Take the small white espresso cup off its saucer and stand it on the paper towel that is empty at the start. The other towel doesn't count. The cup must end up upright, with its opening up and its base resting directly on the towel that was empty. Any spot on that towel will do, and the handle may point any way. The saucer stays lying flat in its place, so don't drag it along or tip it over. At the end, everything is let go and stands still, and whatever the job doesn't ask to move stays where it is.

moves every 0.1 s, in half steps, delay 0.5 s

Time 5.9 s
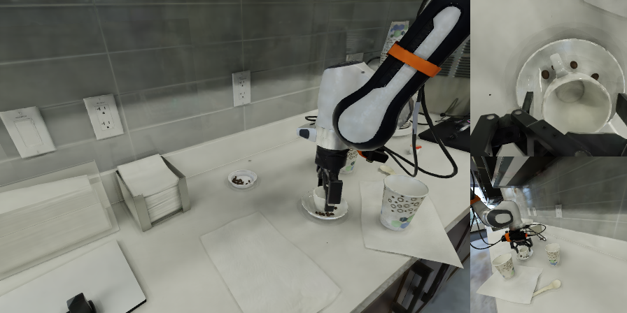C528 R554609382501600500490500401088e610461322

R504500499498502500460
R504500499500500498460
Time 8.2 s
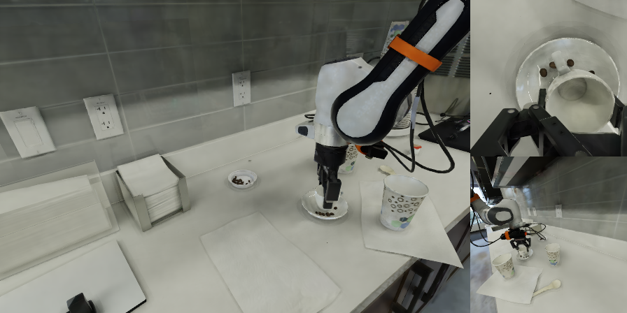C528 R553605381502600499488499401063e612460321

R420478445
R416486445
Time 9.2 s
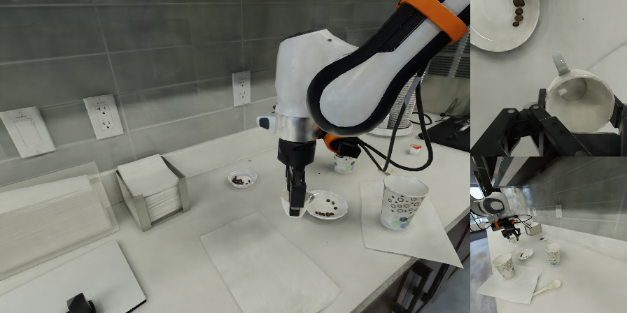C528 R526593360501600500488500401063e610458314

R442532474
R447526479
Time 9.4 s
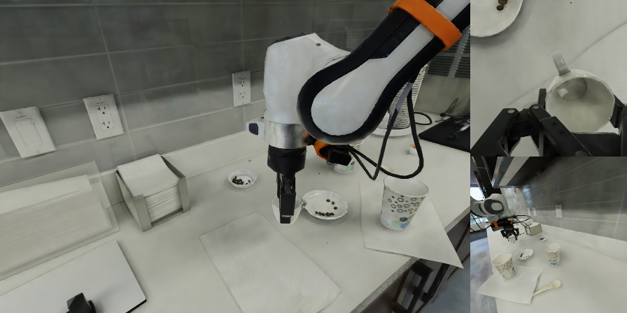C528 R521595356501600500488500401063e606460314

R456514486501498506490
R462514489501498506490
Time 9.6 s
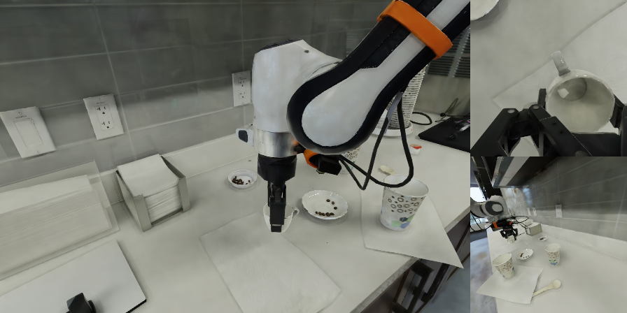C528 R516597352501600500488500401063e603461314

R469514492503500508490
R471516492503500508490
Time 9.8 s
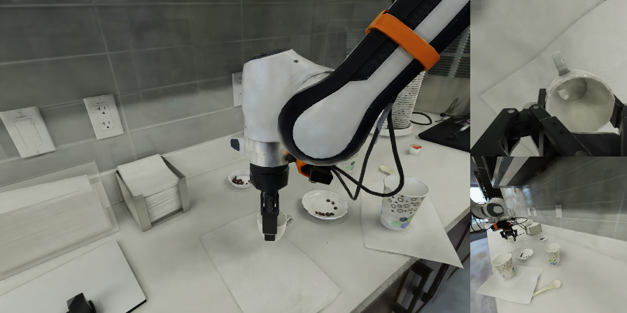C528 R513600349502600499488500401063e599463315

R471516492503500508490
R469518492503498508490
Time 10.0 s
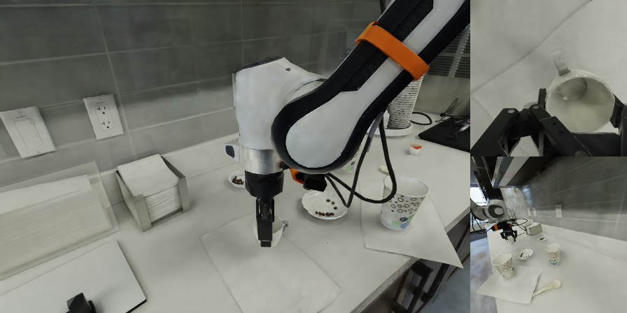C528 R511602348503600499488499401063e597464316

R469518492503498508490
R469514494503498508490
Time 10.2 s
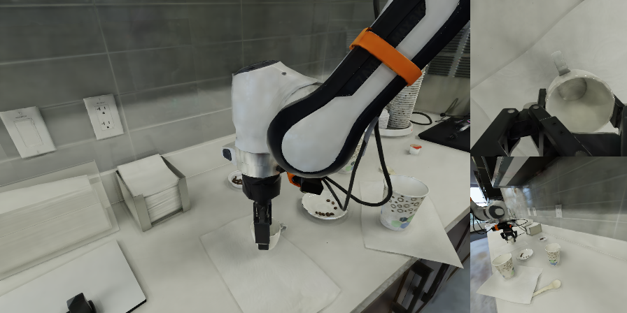C528 R510603347503600499488499401063e596465316

R471508494503498508490
R471502496503498508490
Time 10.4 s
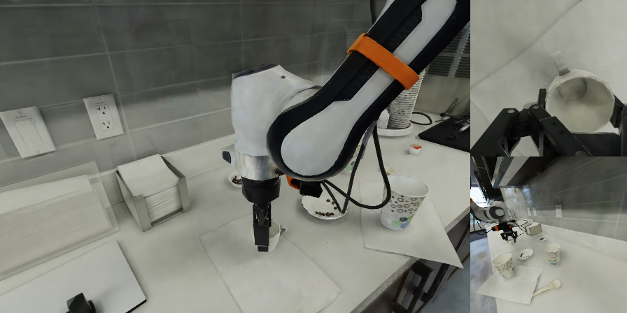C528 R510604347504600499488499401063e595466316

R471498496503500510490
R473496496503500510490
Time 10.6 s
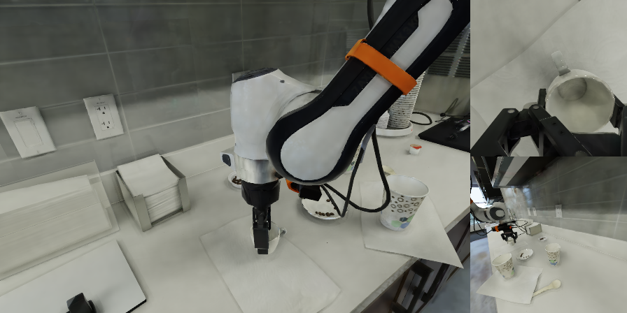C528 R510606347504600499488499401063e594467317

R473496496503500508490
R481498495501498506490
